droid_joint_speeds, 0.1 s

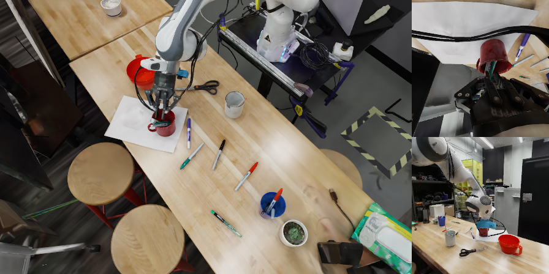R joints 4 19 -4 -121 90 157 -115, 666 19 103, 59 37 -72, -54 84 0, 22. Camera 886 531 962, -30 -34 -89, -75 66 0

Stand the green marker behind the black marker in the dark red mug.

[0.26, -0.19, -0.04, -0.17, -0.98, 0.29, 1.18, 0.74]
